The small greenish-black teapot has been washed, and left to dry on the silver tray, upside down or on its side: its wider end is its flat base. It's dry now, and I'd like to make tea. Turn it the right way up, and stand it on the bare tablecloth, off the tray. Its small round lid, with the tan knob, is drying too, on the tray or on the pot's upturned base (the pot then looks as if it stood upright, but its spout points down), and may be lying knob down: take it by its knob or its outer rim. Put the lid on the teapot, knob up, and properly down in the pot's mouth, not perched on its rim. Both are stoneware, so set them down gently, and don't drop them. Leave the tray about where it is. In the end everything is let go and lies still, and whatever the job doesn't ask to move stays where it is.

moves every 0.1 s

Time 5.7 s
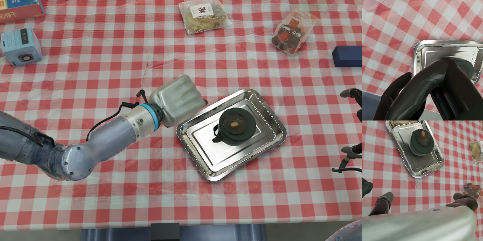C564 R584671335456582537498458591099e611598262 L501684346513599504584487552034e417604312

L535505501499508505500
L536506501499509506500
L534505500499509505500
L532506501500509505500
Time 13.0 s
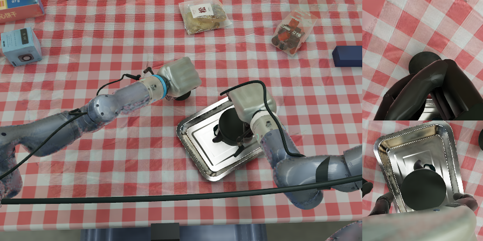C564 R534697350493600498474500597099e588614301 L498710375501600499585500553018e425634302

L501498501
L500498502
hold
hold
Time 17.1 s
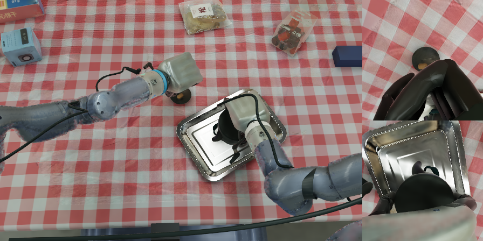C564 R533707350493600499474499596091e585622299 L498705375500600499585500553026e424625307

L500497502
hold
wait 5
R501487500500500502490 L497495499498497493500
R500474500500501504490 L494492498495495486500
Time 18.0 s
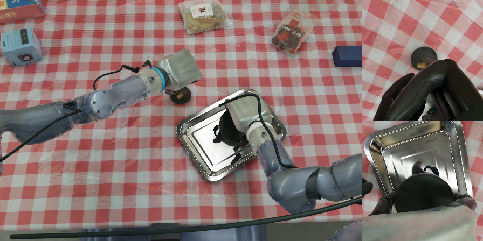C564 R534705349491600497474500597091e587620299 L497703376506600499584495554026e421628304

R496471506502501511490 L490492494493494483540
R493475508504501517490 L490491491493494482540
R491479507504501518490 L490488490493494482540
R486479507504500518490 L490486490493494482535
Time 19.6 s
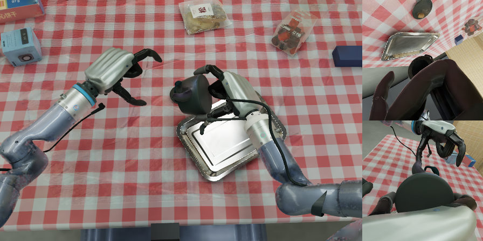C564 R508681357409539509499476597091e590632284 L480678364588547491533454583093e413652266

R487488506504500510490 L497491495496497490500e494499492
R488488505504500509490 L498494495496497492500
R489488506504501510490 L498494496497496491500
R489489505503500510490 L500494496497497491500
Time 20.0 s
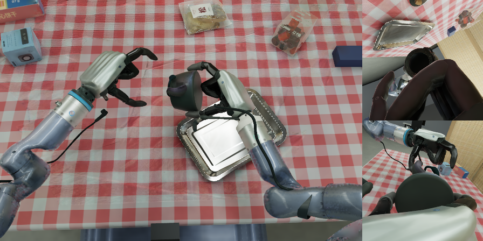C564 R504678358404526511504474597091e585637284 L479674362593535493523454586093e413653262

R491490505503500508490 L501494496497498493500e497500496
R494492504503500504490 L499496498498498496500e494498499
R493491503503500506490 L502499498498499495500
R493490504503501510490 L504500498497498492500
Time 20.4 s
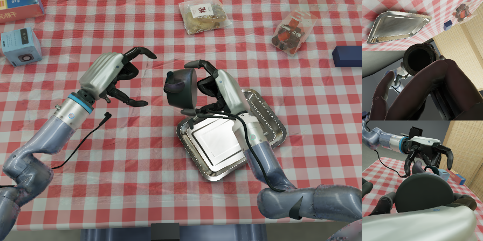C564 R502677359402518511506474596091e583640284 L479673362596528494519455587093e413653261

R492491503503501510490 L507499497496497491500
R492491503503500509490 L507498497497497491500
R495492503503500505490 L504499499498498495500
R497493502 L502501499
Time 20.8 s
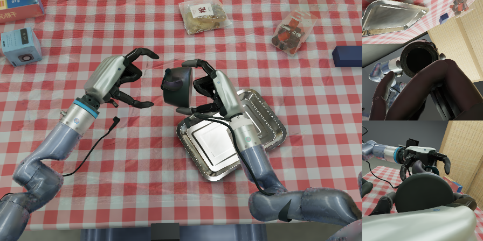C564 R500676359401507513511474596091e578643284 L482672361598518497511456589093e416654260

R498493501
R498494501
R498494501
R499494502
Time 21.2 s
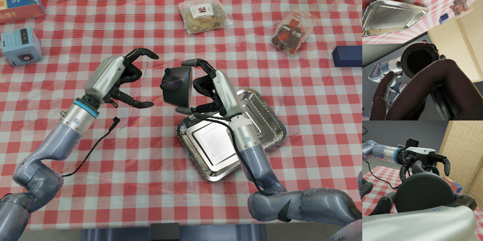C564 R500676359401506513511473596091e578643284 L482672361598518497511456589093e416654259

R499495502
R499497501
R500499500
hold
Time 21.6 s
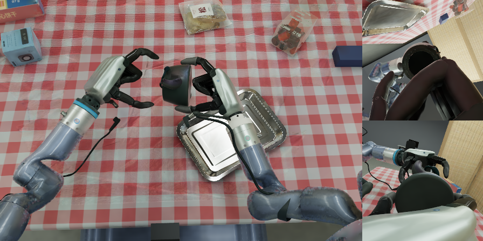C564 R499675360401506513511472595091e578643284 L482672361598518497511457589093e416654259

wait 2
L507502498500499500500
L515504497500498501500
L518503496
L515501498
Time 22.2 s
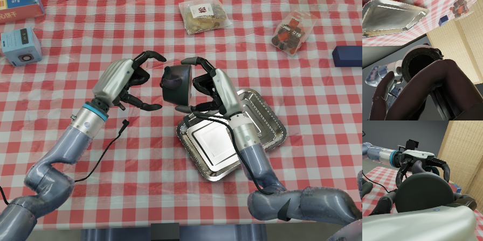C564 R500675360401506513511472595091e578643284 L487674360598519499509456590093e417654259

L513501499
L510501499
L508502499
L507501500
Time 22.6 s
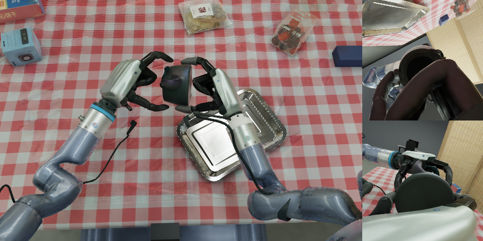C564 R500675360401506513511472595091e578643284 L490674360598519499509456590093e417654261

L508501499
L506501499
L505501499
L505501500
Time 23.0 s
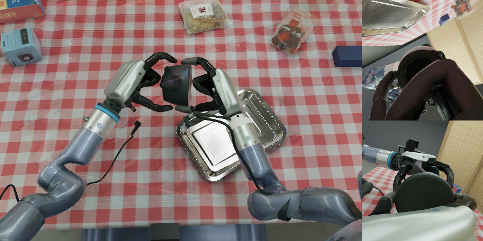C564 R500675360401506513511472595091e578643284 L492675360598519499509457590093e417654262

L504500500500500500460
L502499500500500499460
L501499500501501499460
L501499500501501500460
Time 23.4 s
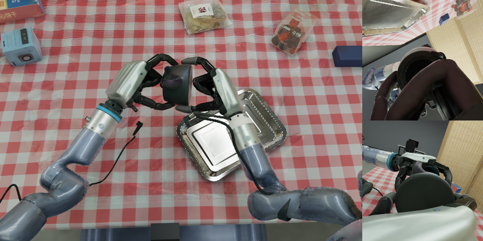C564 R500675360401506513511472595091e578643284 L493675360598518499509457590080e417654263

L501499500501500500460
hold
hold
hold
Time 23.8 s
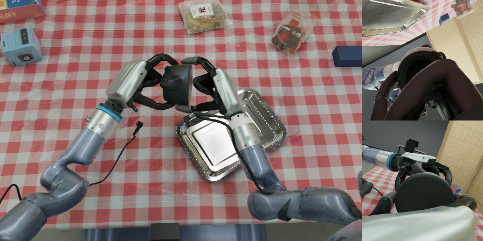C564 R500675360401506513511472595091e578643284 L493675360598518499509457590080e417654263

hold
R499500500500500500514
R499500500500500500511
R500500500500500500509
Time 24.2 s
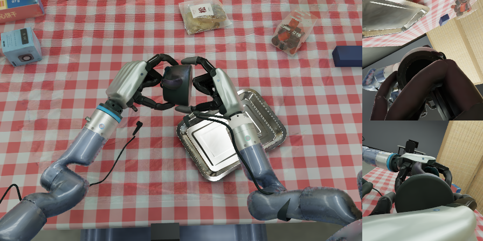C564 R500675360401505513511472595093e577643284 L493675360598519499509456589080e417654263

hold
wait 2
R509500499
R517500497
R522500496 L497501499502501508490
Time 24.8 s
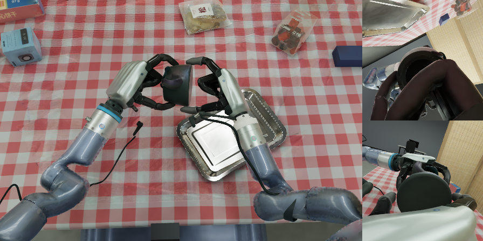C564 R502674359401506513510472595093e579642284 L493675360598518499509456589080e417654263

R522499496 L494503498504502515490e483493501
R527499495 L489506498505502518490e479491501
R531499494 L487509497505502518490
R533499493 L486510496505502518490
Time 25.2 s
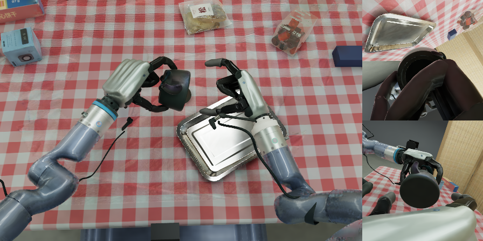C564 R514674358401505513511472595093e587638281 L490677359590544498524454586080e410651263

R533498492 L485511496505502518490
R533498492 L484511496505502518490
R533498492 L484511496505502518490
R533499492 L484512496505502518490
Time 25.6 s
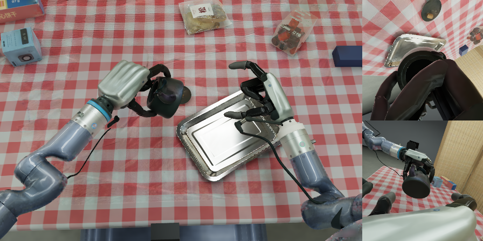C564 R528672355401505512511472595093e593633279 L485681357576565499539457581080e405649261

R534499491 L484512496505502518490
R533499491 L484513496505502518490
R533498491 L485513496506502518490
R520499494 L485513496506502519490
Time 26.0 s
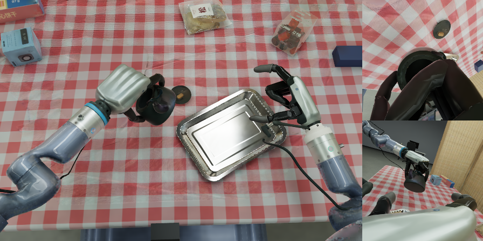C564 R540672353401506513511472595093e597629276 L480686355556583502552463577080e403647260

R507501497 L485513496505502518490
L485513496505502518490
L485515496505501519490
L486514496505501518490
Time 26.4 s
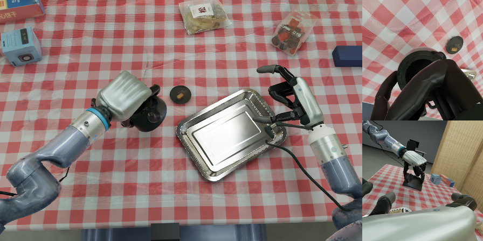C564 R541672352401506513511472595094e597629276 L475692353533594507563473573080e402647259

L488514496505502517490
L489514497505502518490
L489515497505502518490
L494509498503501510490
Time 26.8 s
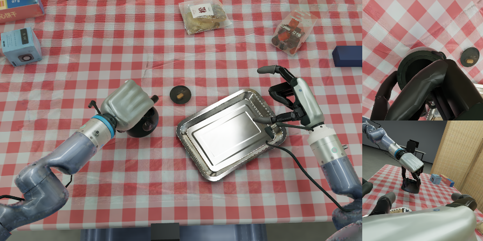C564 R541672352401506513511472595094e597629276 L471697352511599512570484569080e403647258

L495508498503500509490
L493509499504501511490
L495510498503501510490e501500503
L495507499502500507490e498498505
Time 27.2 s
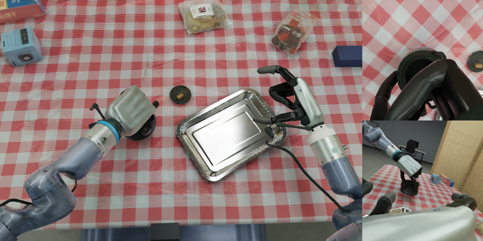C564 R541672352401506513511472595094e597629276 L470700351499599516572490568080e405649258

L495506500502501508490
L495507501502501509490
L496507501503501509490
L497508500503501509490
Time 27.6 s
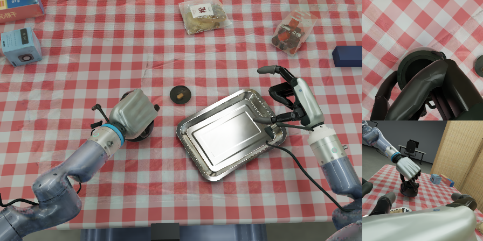C564 R541672352401506513511472595094e597629276 L469702351488597519575497567080e406649259

L497507499502500507490
L496504500501499504490
L497501500e497498503
L496501500e496497504
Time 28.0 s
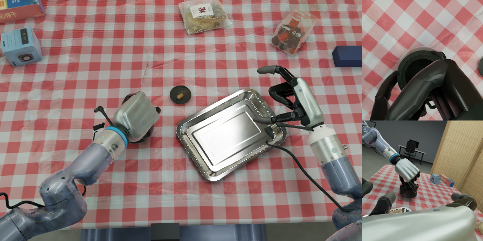C564 R541672352401506513511472595094e597629276 L469703351484597519574499567080e407650259

L496500502
L496500502
L497500501
L498501500
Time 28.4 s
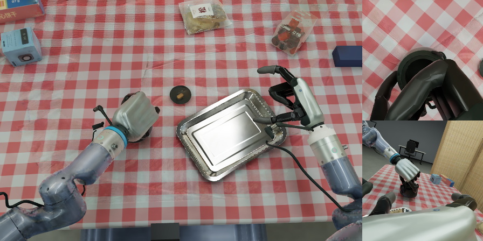C564 R541672352401506513511472595094e597629276 L469703351483596520574499567080e407650260

hold
hold
hold
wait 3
L500503500
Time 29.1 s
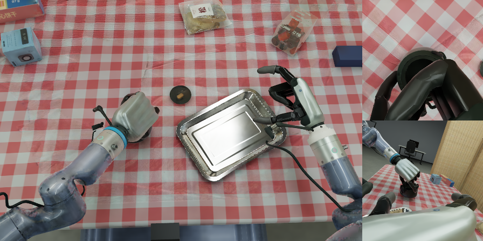C564 R541672352401506513511472595094e597629276 L468704351483596520574500567080e407650260

L500506500
L501505500
L502504500e498499504
L501505501e498498504
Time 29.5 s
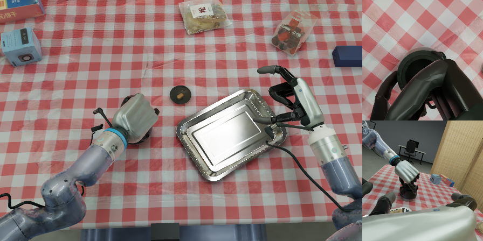C564 R541672352401506513511472595094e597629276 L468706351484597519574499568080e407650259

L500505501
L501505500
L503504499
L502503500
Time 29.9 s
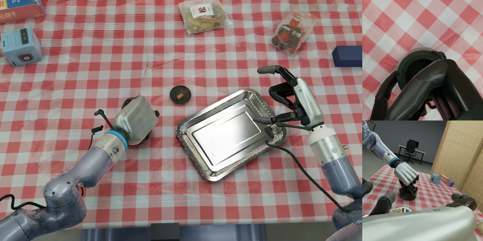C564 R541672352401506513511472595094e597629276 L468708351482596520574500567080e408650260

hold
Le498498503
Le498498503
hold
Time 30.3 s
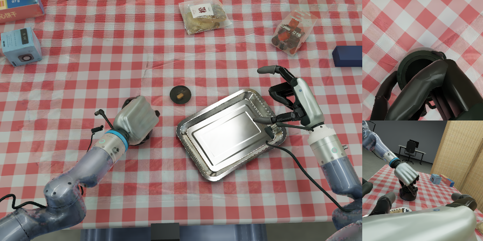C564 R541672352401506513511472595094e597629276 L468708351483596520574499567080e407650260

hold
hold
hold
L500500500500500499523
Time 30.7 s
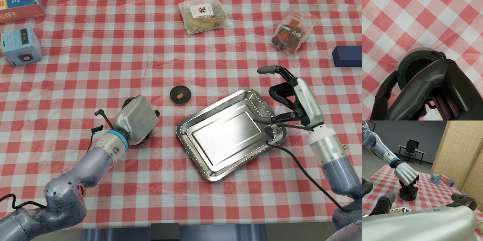C564 R541672352401506513511472595094e597629276 L469708351483596520574499567080e407650260

L500500500500500500523
L499500500500500500519
L499500500500500500506
hold
